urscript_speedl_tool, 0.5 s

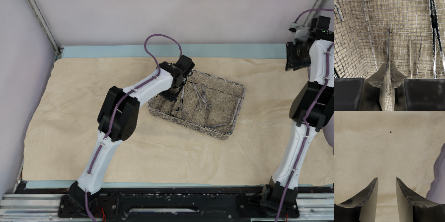R 499 819 700, 0 87 49, 100 -4 8, 26. L -11 908 609, -6 91 41, 86 26 -44, 4. Camera 934, -1 86 52, 100 1 0

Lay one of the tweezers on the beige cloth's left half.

speedl(in_tool([-0.001, 0.000, 0.000, 0.00, 0.00, 0.00]), a=5) # right
rq_move(174) # right
speedl(in_tool([0.039, -0.024, -0.132, 0.02, -0.01, 0.00]), a=5) # left
rq_move(255) # left
